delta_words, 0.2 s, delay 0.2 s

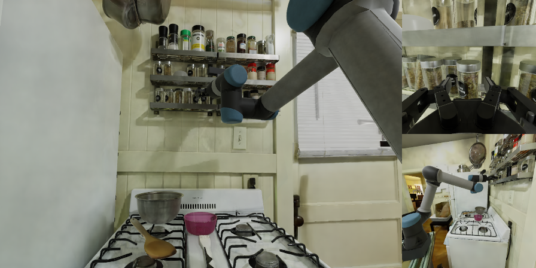R 20 -260 941, -34 0 94, 94 0 34, 62. Camera 277, 0 -9 100, 100 -1 0

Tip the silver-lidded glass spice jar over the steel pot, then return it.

R left 3 up 1 away 15 tipaway 0 close 4
